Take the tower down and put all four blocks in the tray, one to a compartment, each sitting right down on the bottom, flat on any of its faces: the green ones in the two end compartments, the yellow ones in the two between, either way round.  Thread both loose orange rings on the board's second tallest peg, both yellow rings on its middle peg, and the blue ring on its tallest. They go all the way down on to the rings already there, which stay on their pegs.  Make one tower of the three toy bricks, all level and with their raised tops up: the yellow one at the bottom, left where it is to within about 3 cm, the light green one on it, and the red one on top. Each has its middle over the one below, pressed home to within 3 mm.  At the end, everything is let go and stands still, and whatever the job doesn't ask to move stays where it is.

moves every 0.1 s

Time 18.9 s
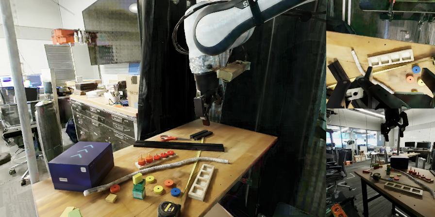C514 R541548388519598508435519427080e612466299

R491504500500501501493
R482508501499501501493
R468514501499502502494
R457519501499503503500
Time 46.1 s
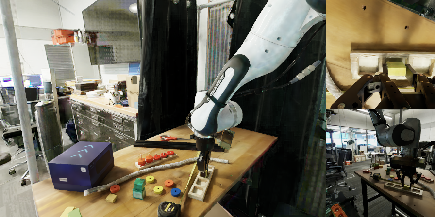C514 R538612409500600500455500411031e586469336

R501501498501500501515
R501501498501500501515
R501501498500500500515
R501500498500500500509
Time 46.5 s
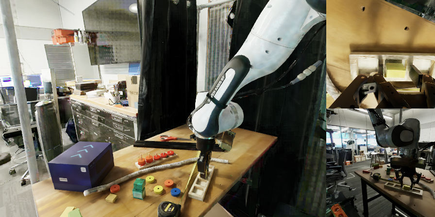C514 R538612408500600500455500411045e586469336

hold
R499498501
R499498501
R499498501
R499498501
R499498501
R499498501
R499498501
R499498501
R499498500
hold
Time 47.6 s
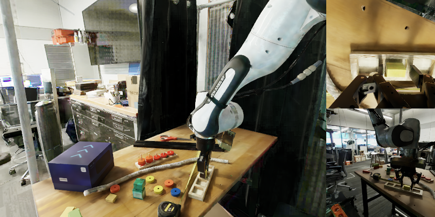C514 R538612408500600501455500411046e586469336

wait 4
R501497498
R501494498
R502488497
R502484496
R493469492499499499528
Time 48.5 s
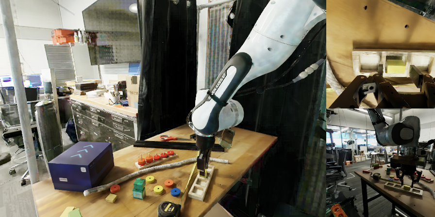C514 R538609409499600502455501411047e587468334

R484456489498498499528
R467448484499498499526
R454446481499498500517
R448460478499499500509
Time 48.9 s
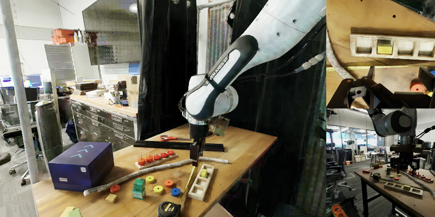C514 R529595406499600502458502409074e590466326

R449475477498499499500
R451488478498499499500
R466497485497500499500
R465502487497500499500
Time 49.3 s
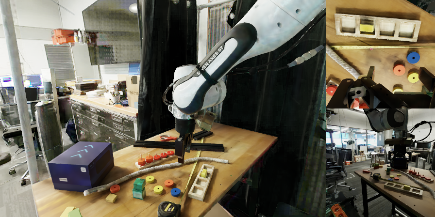C514 R516589400499600503460502408074e589465324

R463505488497500499500
R455506486497499498500
R463507488497500498500
R460507487497500498500
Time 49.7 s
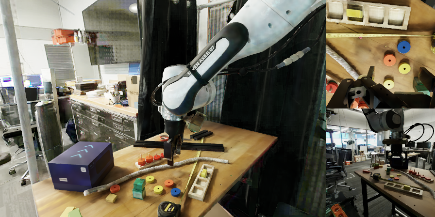C514 R505589396498600502462501408074e586466326

R459507488497500498500
R455506486498499498500
R464506489498499498500
R462508488498499498500
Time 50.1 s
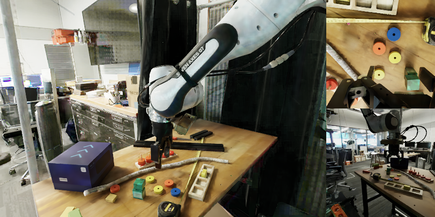C514 R495588392498600502464501407074e581468329

R460510488498499497500
R457511487498499497500
R463511489498500497500
R466512490498500498500
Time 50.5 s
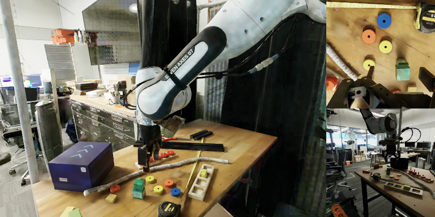C514 R484589389498600502465501406074e577470331

R471513493498501498500
R474512494498501498500
R477512494498501498500
R480511494498500498500
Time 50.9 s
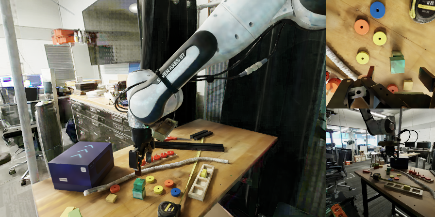C514 R478591387498600502466501406074e573471334

R483511495498500497500
R485510495498501497500
R486510495498501497500
R487509495
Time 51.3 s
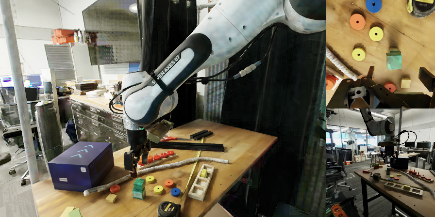C514 R474592386498600501466501406074e571473335

R487510495
R490509496
R492508497
R495508497
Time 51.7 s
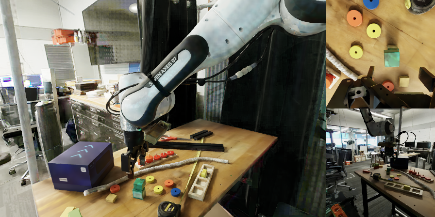C514 R472592385498600501466500406074e569474336

R496507498
R497507498
R497507498
R497506498
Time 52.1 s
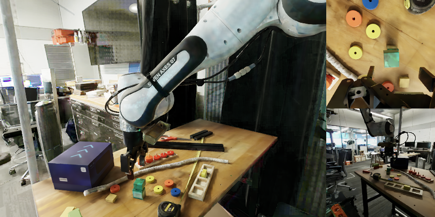C514 R472593385499600501466500406074e569474337

R497505499
R498503499
hold
hold
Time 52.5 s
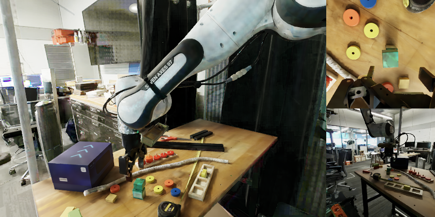C514 R471595385500600500465500406074e567475338

R501498500
R502498500
R502498500
R502499500
R502499500
R502499500
R502499500
R502499500
R502499500
R502499500
R502499500
R502499500
R502499500
R502500500
R502500499
hold
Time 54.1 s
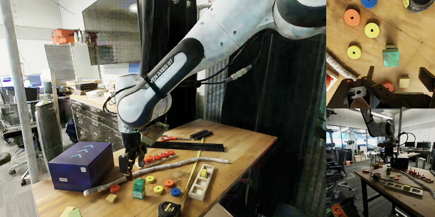C514 R471594385500600500465500406074e568475337

hold
hold
hold
hold
hold
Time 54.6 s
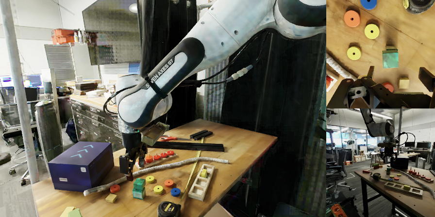C514 R472594385500600500465500406074e568475337

R500507502500497501481
R502513504500493501481
R502512504500493501484
R499515505501494501493
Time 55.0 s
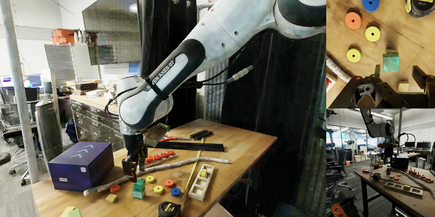C514 R474596384502600500469500405055e568475337

R497516506501496502500
R495517506501496502500
R494518506500496502500
R493518506500497502500
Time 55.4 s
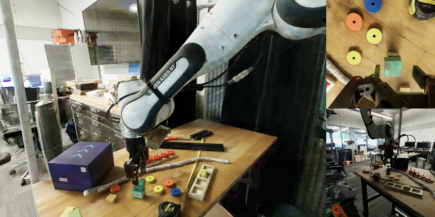C514 R475598385502600500471501404055e567475338

R492518506500497503500
R492515506500497503500
R494513505500497503500
R495511504500498502500
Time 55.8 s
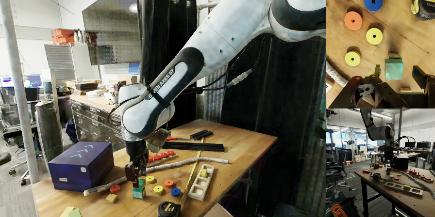C514 R475601385502600500472500404055e566476339

R495509504500498502500
R494507504500498503500
R494507505500498503500
R493506505500498503500
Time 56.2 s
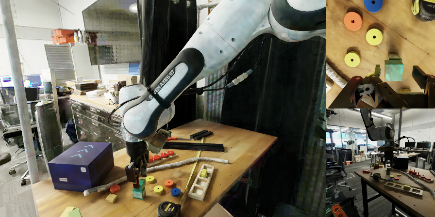C514 R475601385502600500472500404055e566476339

R494506505
R494506504
R496505502
R497503501
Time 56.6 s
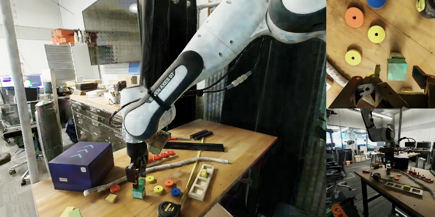C514 R474603386500600500473500404055e566477340

R497501499
R497499499
R497498498
R498498499
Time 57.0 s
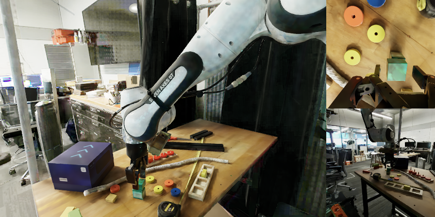C514 R474603386500600500474500403055e566477340

R499498500
R499498500
hold
hold
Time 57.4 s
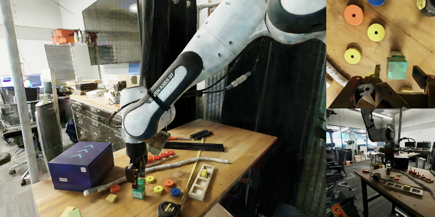C514 R473603386499600500474500403055e566477340

hold
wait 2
R501500499500501499460
R501500499500501499460
R501500499500501499460
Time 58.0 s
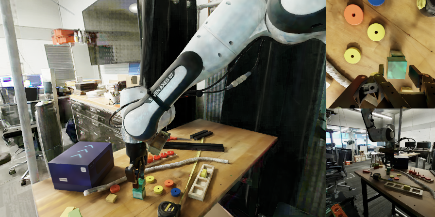C514 R473603386499600500474500403039e566477340

R501500499500501499460
R501500499500501499465
R501500499500501499468
R501500499500501499468
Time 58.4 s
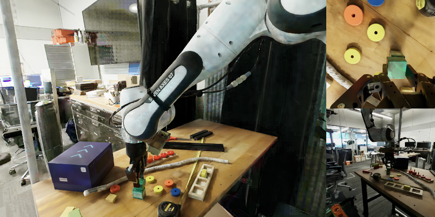C514 R473603386499600500473500404032e566477340

R501500499500500499468
hold
hold
hold
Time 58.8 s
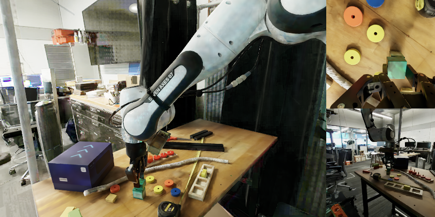C514 R473603385500600500473500404032e566477340

hold
R501494500
R502488500
R514482507500502500490
R527477513501503501490
R531478515501503501490
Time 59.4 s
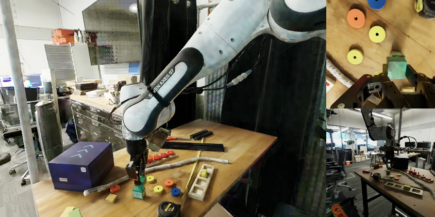C514 R475600387501600500471500404032e567476339

R541481518500503501490
R548486518500502501490
R553489519500502501490
R545492514
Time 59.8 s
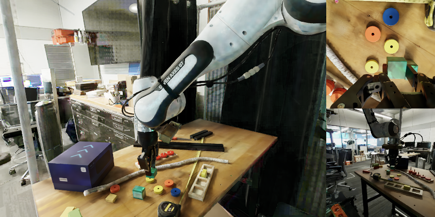C514 R485596394501600500467500406032e573473337

R545494514500501502490
R545495513500501502490
R549496516500501502490
R542496514
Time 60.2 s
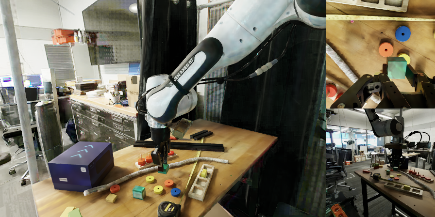C514 R497596399502600499464500407032e577471336

R543496515501501503490
R543496515502501503490
R547497517502501503490
R539497514502500504490
